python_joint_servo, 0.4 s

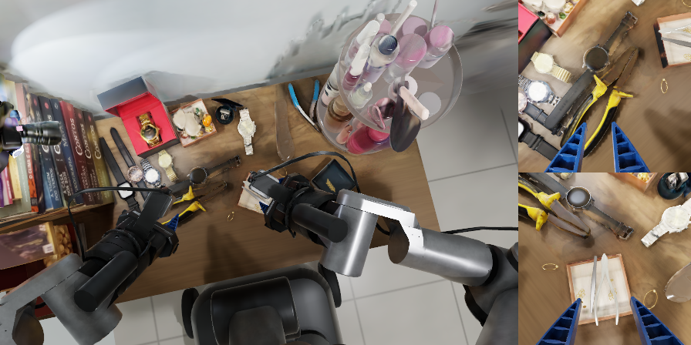R joints -19 -51 44 -130 -33 67 -74, 296 -85 91, 33 38 -87, 75 -66 0, 49. L joints -23 65 -47 -137 35 62 58, 294 138 113, 38 -32 -87, -64 -77 0, 25. Camera 261 -54 862, 11 -2 -99, -20 -98 0
right.servo_j([-0.336, -0.892, 0.767, -2.272, -0.569, 1.162, -1.294])
right.gripper.move(0.049)
left.servo_j([-0.393, 1.135, -0.827, -2.395, 0.608, 1.074, 1.013])
left.gripper.move(0.025)

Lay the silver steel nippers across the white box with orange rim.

finish()
